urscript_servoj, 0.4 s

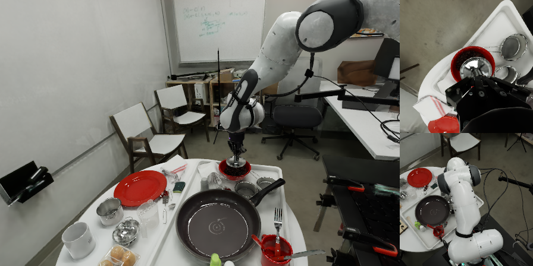R joints -23 57 -11 -97 19 152 -90, 530 -357 110, 0 0 -100, -70 71 0, 2. Camera 416 462 674, 30 -84 -45, -95 -30 -7
servoj([-0.4053, 1.0031, -0.1859, -1.6872, 0.3274, 2.6577, -1.5696])
rq_move(249)

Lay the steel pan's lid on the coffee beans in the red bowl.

servoj([-0.4098, 1.0101, -0.1809, -1.6845, 0.3283, 2.6623, -1.5728])
rq_move(255)
